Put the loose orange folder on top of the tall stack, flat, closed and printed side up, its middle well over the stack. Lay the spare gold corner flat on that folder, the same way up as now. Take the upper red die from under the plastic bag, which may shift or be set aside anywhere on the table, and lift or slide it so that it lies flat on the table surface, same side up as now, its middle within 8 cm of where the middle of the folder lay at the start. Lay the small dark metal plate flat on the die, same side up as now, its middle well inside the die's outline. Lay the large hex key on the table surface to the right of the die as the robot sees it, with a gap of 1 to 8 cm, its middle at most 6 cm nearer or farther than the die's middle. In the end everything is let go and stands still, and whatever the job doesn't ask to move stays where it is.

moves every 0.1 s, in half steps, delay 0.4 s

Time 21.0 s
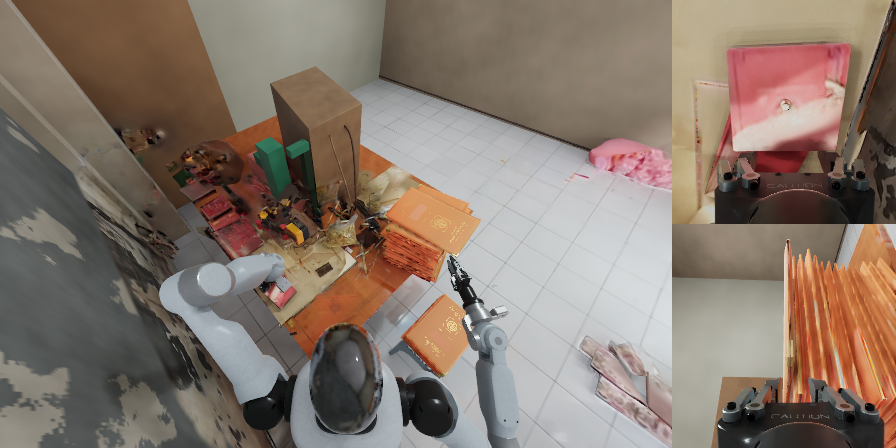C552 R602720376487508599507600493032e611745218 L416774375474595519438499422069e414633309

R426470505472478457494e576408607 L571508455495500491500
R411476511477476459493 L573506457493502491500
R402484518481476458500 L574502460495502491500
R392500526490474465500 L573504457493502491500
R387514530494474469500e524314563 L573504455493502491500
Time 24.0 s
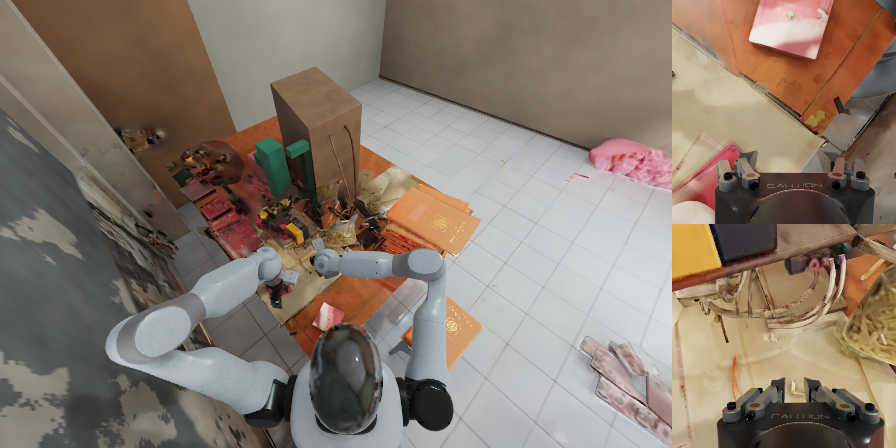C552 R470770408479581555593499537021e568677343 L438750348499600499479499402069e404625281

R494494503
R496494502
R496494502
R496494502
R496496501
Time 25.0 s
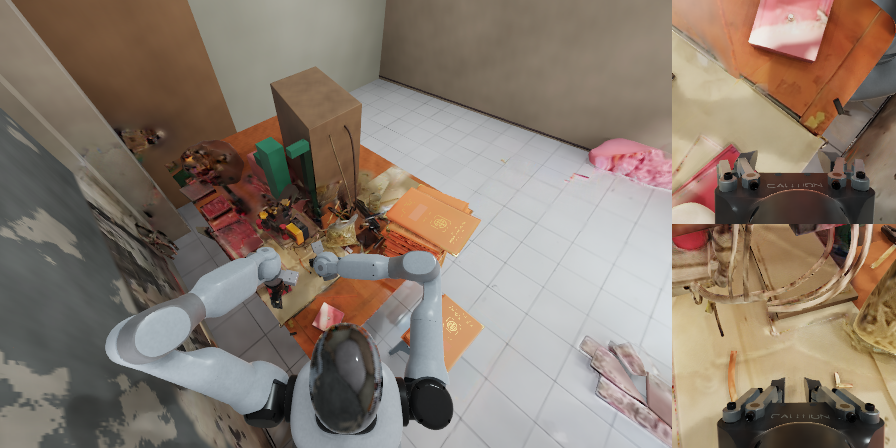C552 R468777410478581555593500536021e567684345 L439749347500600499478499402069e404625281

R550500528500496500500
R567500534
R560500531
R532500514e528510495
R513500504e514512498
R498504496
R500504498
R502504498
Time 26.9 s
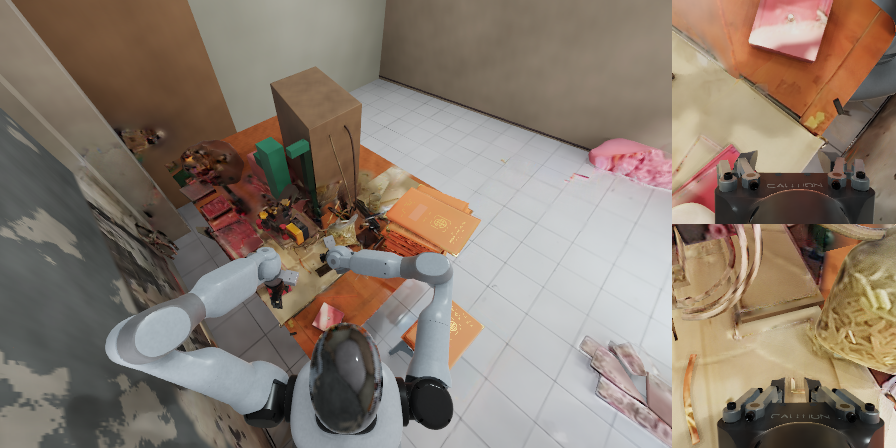C552 R480777416477581555592500538021e576685343 L439750347500600499478499402069e404625281

R496506501
R496504501e500518502
R498506500e502522502
R500508500
R500500500
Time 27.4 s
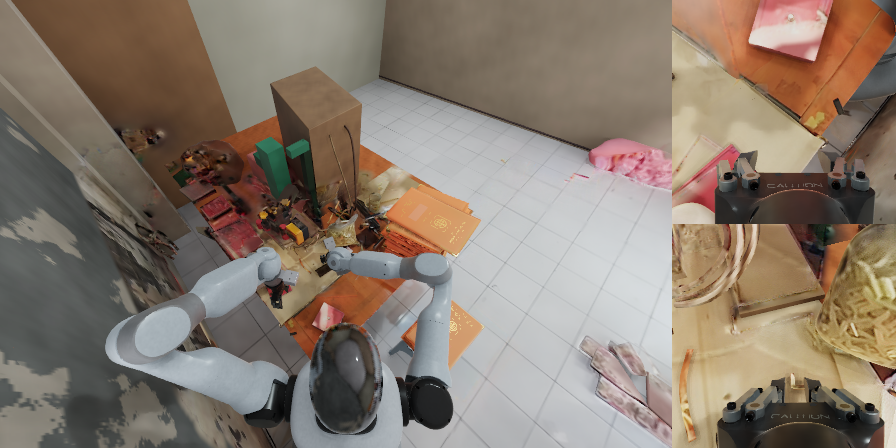C552 R480779416478581554592500538021e576686343 L439750347500600499478499402069e404625281

hold
hold
hold
R500500500500500500479
R500500500500500500479
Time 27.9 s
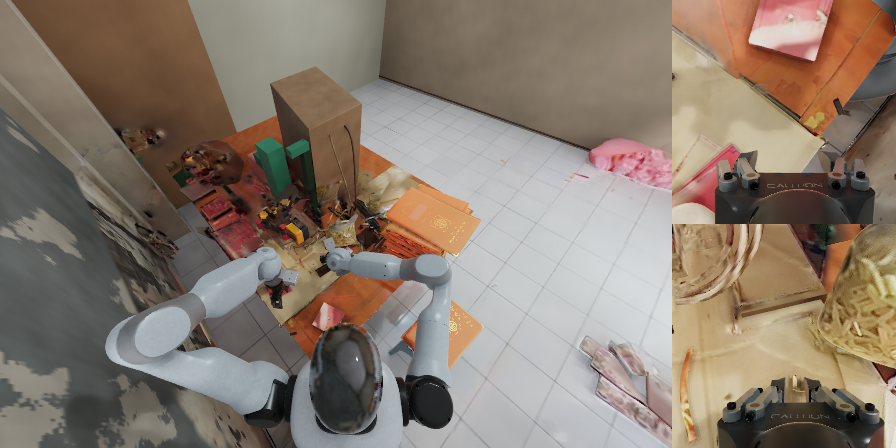C552 R480780416477581555592500538021e576689343 L439749347500600499478499402069e404625281

R500500500500500500488
hold
hold
hold
R502476498
R503452494
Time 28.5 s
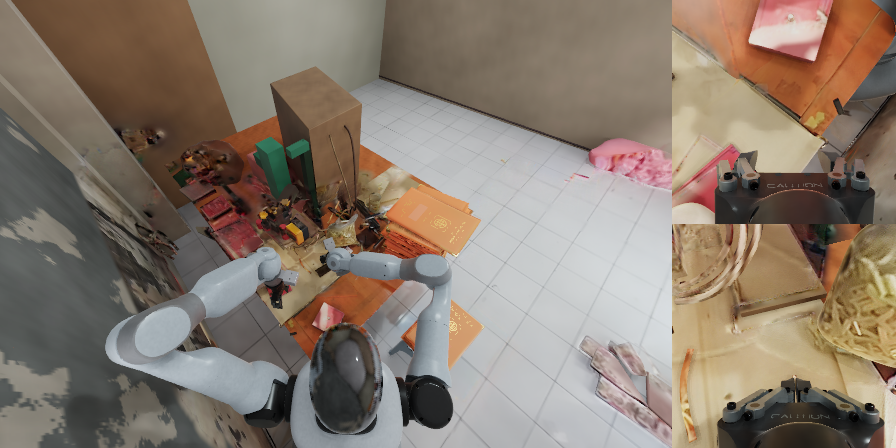C552 R480780416477581555592500538003e577688343 L439749347500600499478499402069e404625281

R515428488502492502498
R526422479502486500498
R542412468502484500498
R545402458502478502498
R553400457502476502498e575422436
R553400457502478500498e566416429
R555400459502478498498
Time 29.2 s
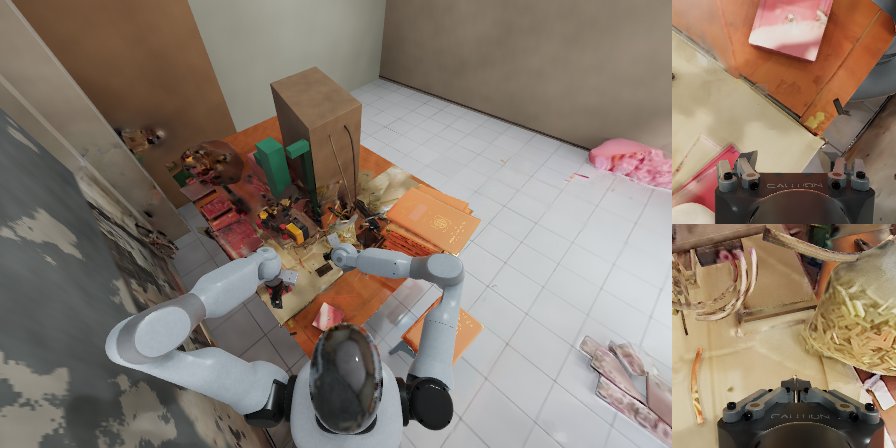C552 R485767412475581553590500544003e584681339 L439749347500600499478499402069e404625281

R555402459502478500498
R556402461502478502498e534394401
R559402460502478500498e506360384
R580404478504480498498
R589412489504482498498
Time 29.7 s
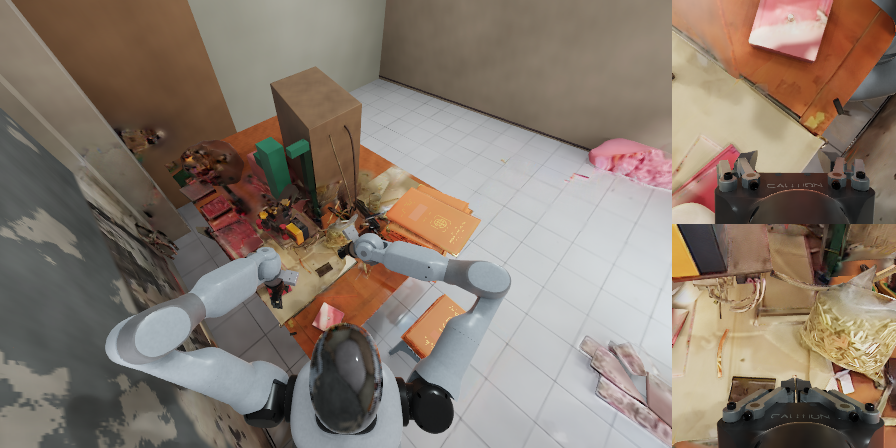C552 R498744401464581546579500561003e601664322 L439749347500600499478499402069e404625281

R602430511502486500498e506450421
R608442527504488499498e513478446
R615464546502494500498
R610478557502496500498
R609488563
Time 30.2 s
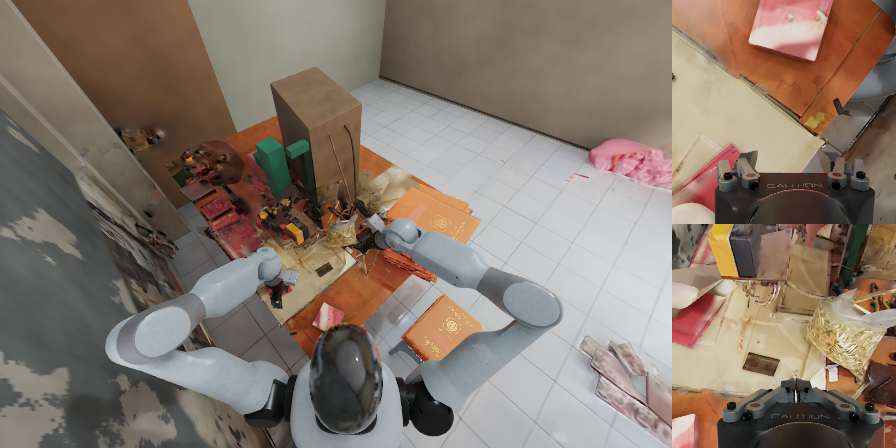C552 R515722392454581537564501577003e606642299 L439749347500600499478499402069e404625281

R608492561500498502498e486492514
R608492561500496502498e476488521
R615492564
R613492564502498498498
R611494563
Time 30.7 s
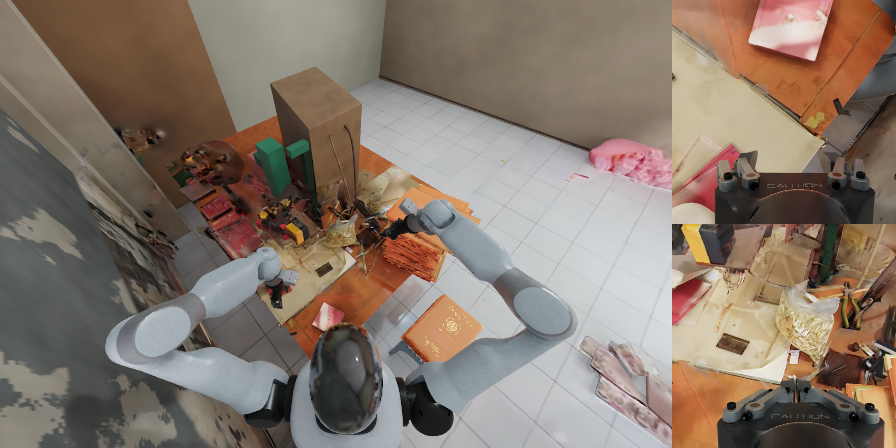C552 R541716402451581534558501582003e609642294 L439749347500600499478499402069e404625281

R611492565502498500498
R611492565502496500498
R600500558
R587508550502500498498
R550524530
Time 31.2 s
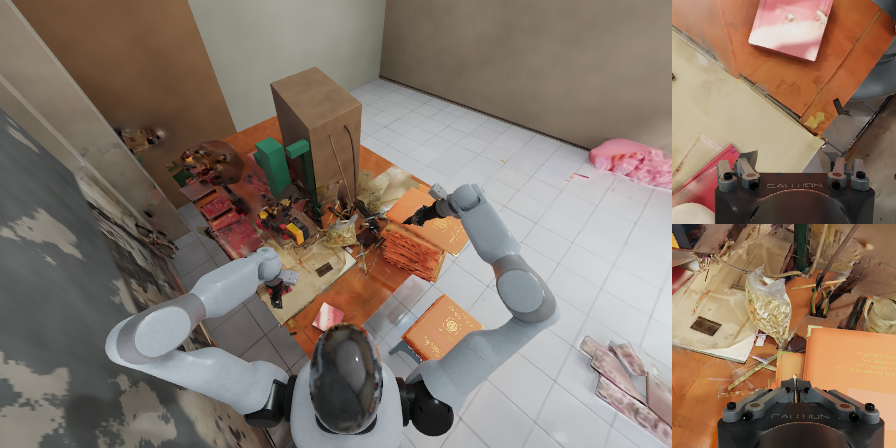C552 R568714416450581531554501584003e606644303 L439749347500600499478499402069e404625281

R525536519
R505524505
R502508502
hold
hold
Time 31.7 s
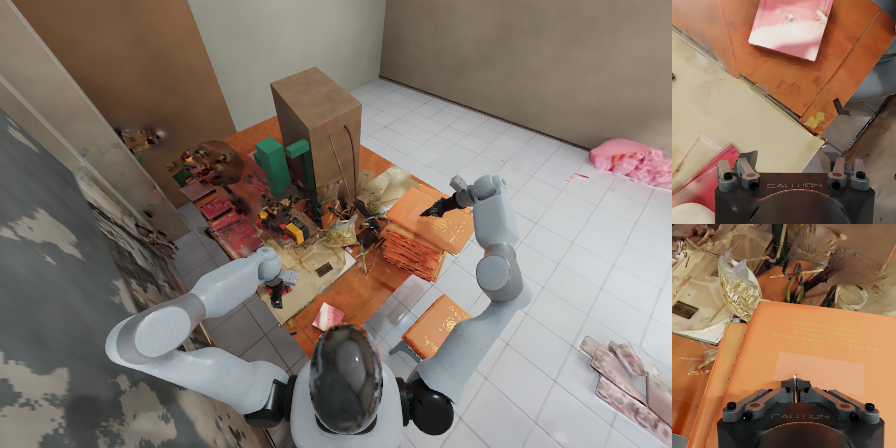C552 R586717426449581530552500586003e603654316 L439749347500600499478499402069e404625281

R498498502502498500514
R498498502502498500514
R500500500500500500512
hold
hold
hold
